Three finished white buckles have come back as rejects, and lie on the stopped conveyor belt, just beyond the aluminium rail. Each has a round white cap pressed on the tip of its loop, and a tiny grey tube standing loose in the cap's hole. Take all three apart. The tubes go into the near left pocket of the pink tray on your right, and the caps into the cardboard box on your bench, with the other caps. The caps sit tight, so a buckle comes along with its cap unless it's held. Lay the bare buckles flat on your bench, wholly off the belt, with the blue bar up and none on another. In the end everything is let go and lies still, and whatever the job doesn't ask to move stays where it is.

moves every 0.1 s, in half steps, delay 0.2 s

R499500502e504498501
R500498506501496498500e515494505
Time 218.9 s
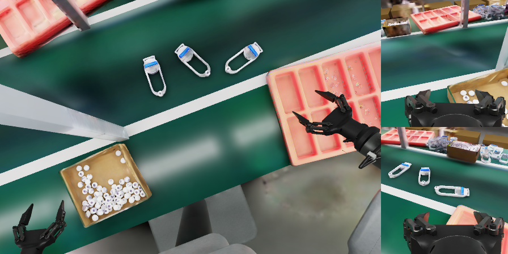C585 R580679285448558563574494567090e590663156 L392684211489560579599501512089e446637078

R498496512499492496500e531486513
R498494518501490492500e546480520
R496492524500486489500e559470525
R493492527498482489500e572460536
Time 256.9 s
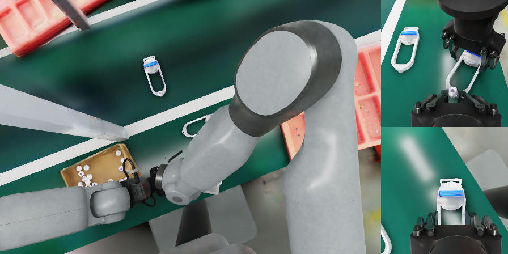C585 R507717227517599496484499401055e533571273 L488715230558579522536499407017e386590212

L502472501
L502468501
L500480500
L500492500e491502490
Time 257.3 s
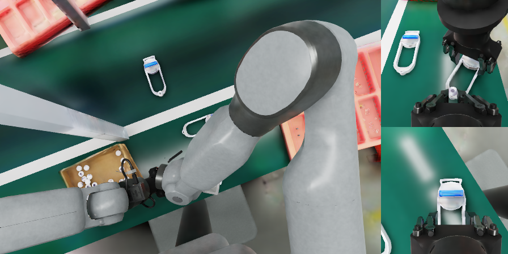C585 R507717227517599496484499401055e533571273 L489711230558579522536499407017e385587211

hold
hold
hold
hold
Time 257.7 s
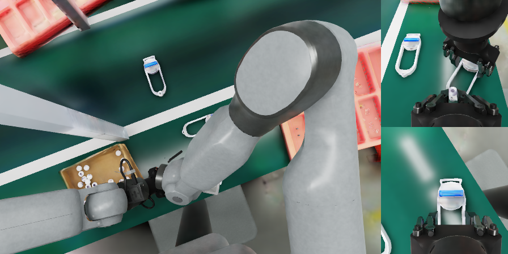C585 R507717227517599496484499401055e533571273 L489709230558579522536499407017e384586210

R497500501502500501514 L490478499
R497500501502500501514 L481456500499500502490
R497476501500500500513e523492502 L457438502498500506490
R500452500500500500505e535474497 L439432500497500509490
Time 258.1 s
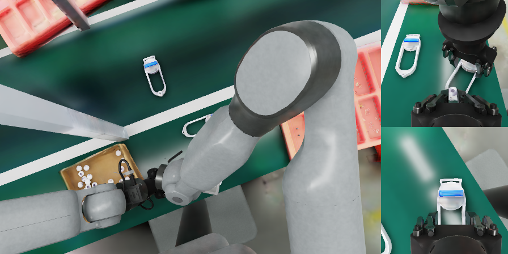C585 R507717228516599497484499401059e534571273 L487706229558579521536499407017e383583207

R485442524501520503500 L416454504497500514490e461442418
R475444546501538503500 L404478502497500514490e461464417
R462466573504552506460 L395494503495498513490
R455486586506560506460 L391498504495498515490
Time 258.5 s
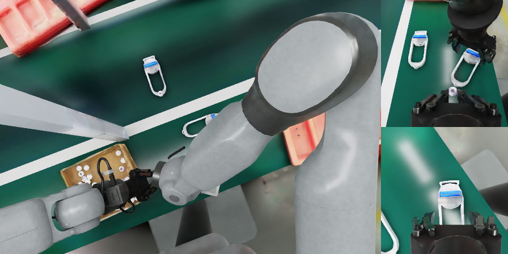C585 R506709229517598494476498403068e540566273 L474696229552583518535499406017e377571195

R458498591506564506460 L388500505496498518490
R462500591505566504474 L391500504496498518490e479488433
R465500589505564504486 L391502504497498516490e478498435
R462500591507564505494 L394504507497496514490
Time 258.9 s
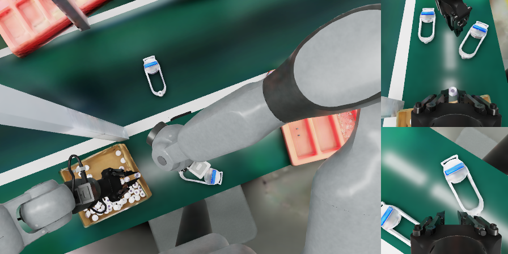C585 R497706244510599491437499422024e548563272 L453695228543589515535499406017e373564183

R463500587506564502500 L409532506495498513490
R464500585506564502500 L425556503496498511490
R460500584506562502500 L456574499498498506490e491546520
R461498582506562500500 L483578500e490560524
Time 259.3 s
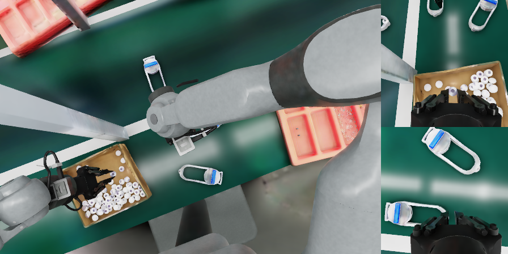C585 R490706261503600491409499459014e551564273 L434699229534593512535500406017e370564175

R460498584506562500500 L498560499
R460500579506560500500 L499540502
R460500579504562499500 L499520504500500500514
R458500577504562499500 L499508502500500500512
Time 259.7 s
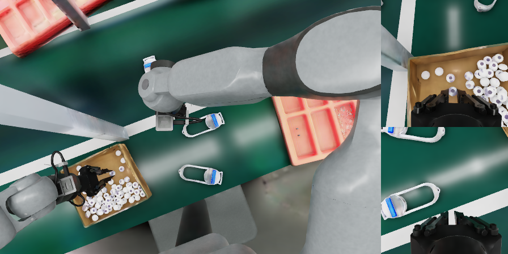C585 R482706278499600495400499504014e549568274 L430712228533594512536499407017e369572179

R458500577505560498500 L499482504500500500510
R460502571505556498500 L499462502
R466508556504542499500 L499436504
R475516540503532499500 L500420500
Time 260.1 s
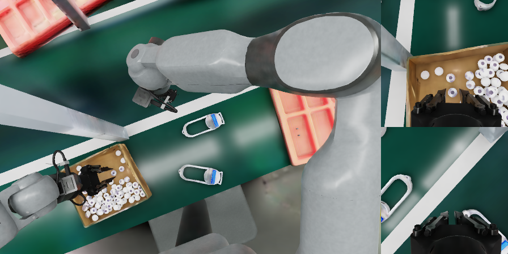C585 R475706294499600499412500548014e545573275 L430712228533594512536499407029e369572179

R488512517501516498500 L501424504e493474440
R493504502 L499438502e493484447
R497498497 L501466504
L501488504
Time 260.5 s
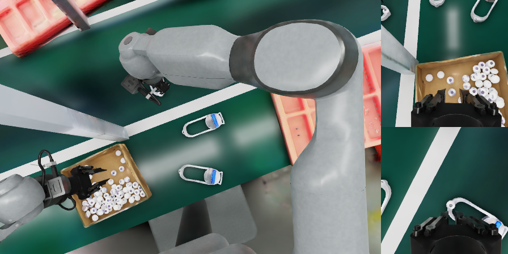C585 R471708301500600501422499563014e541578276 L430698228533594511536498407029e368566171

hold
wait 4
R496508494
R491518490
R493524491
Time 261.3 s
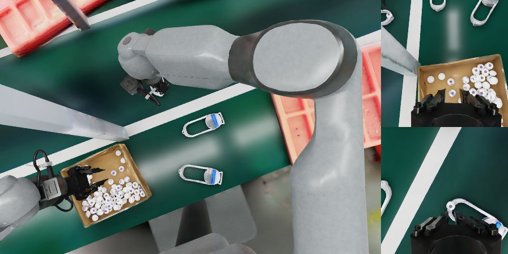C585 R470708301500600501422499563014e540578276 L430695228533594512536499407029e368565168

R498524495
R500516500
R502512501e509520503
R502506501500500500495e511518504
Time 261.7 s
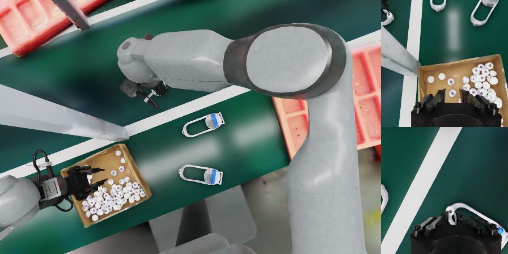C585 R469712299500600501422499563014e539580276 L430695228533594512536499407029e368565168

R503506499497502501495
R504502501500500500495
R503502503500500500495
R504502501500500500495
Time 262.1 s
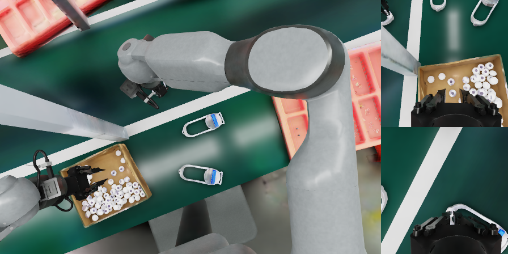C585 R469713299500600501422499563008e540582276 L430695229533594512536499407029e368565168

hold
hold
hold
R500502500500500500509
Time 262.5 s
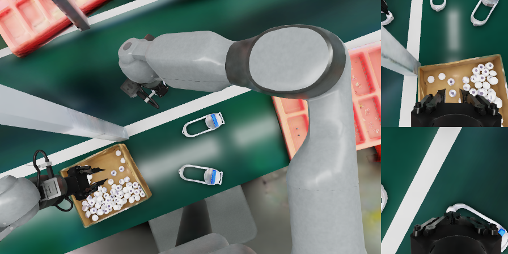C585 R469713300500600501423499563004e540582277 L430695229533594512536499407029e368565168

R500484500
R500466500
R529454491498504499500
R557454482497506497500
R590474472496510494500
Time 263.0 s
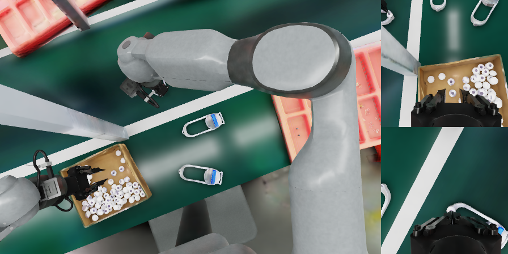C585 R471709299500600500423500563004e542580276 L430695229533594512536499407029e368565168

R606490469496512494500
R614498464494512494500
R614498464494512494500
R612498465494512494500
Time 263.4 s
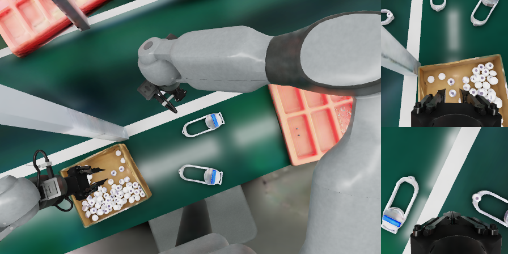C585 R490705292504600496427506568004e557574275 L430695229533594512536499407029e368565168

R614498466494512494500
R614496466494512494500
R614498464494514494500e574474469
R613498463493514495500e571474466
